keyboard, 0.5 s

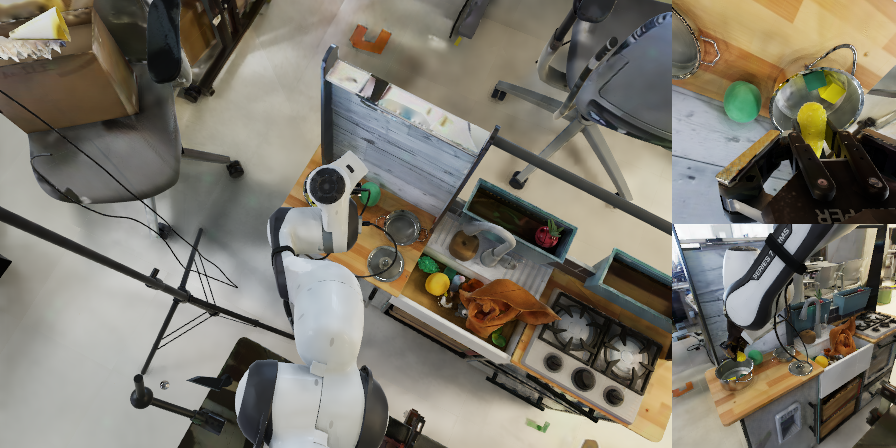R -10 1201 433, 2 94 33, -100 0 5, 33. Camera 1311, 0 96 27, 100 0 0

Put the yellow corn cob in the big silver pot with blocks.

> a3 f47 w3 x33
